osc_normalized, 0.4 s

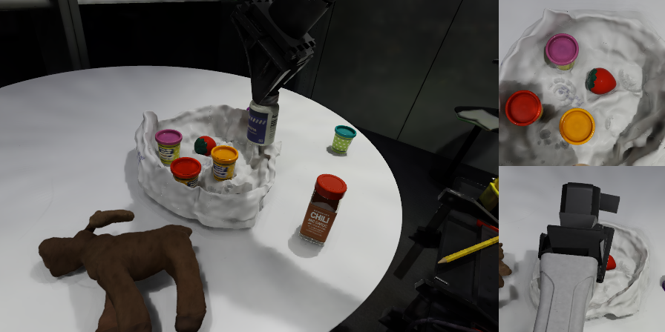R 438 111 191, 54 6 -84, 12 -99 1, 37. Camera 213 468 348, 45 -69 -57, -78 -62 13

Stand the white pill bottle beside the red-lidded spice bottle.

[-0.269, -0.122, -0.056, -0.007, -0.001, 0.020, 0.46]
